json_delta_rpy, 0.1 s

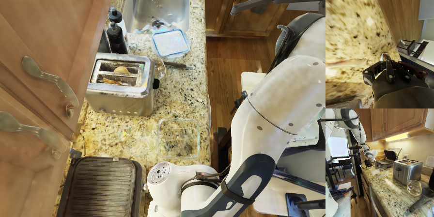R 386 466 24, -35 47 -81, -65 50 57, 0. Camera 494 400 828, 4 -46 -89, -100 -9 0

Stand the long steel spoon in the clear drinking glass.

{"arm": {"position": {"x": -0.3, "y": 0.0, "z": -1.1}}}
